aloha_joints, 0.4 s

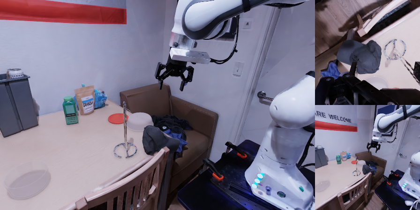R joints -1 -31 23 -147 14 125 39, 386 170 434, 12 4 -99, 45 89 9, 88. Camera -75 636 664, 69 -59 -42, -63 -77 6
[-0.013, -0.546, 0.405, -2.559, 0.247, 2.181, 0.679, 0.99]

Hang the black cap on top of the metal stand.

[-0.166, -0.292, 0.583, -2.507, 0.069, 2.329, 1.021, 0.99]
